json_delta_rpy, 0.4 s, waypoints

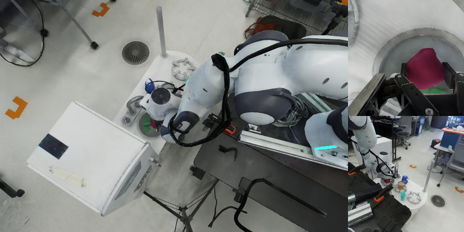R 574 210 26, 8 8 -99, -66 75 1, 53. Camera 355 393 1060, 15 -24 -96, -84 -53 0

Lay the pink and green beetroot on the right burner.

{"arm": {"position": {"x": -15.5, "y": -90.7, "z": 128.6}, "rotation": {"roll": -18.0, "pitch": 17.4, "yaw": 1.1}}}
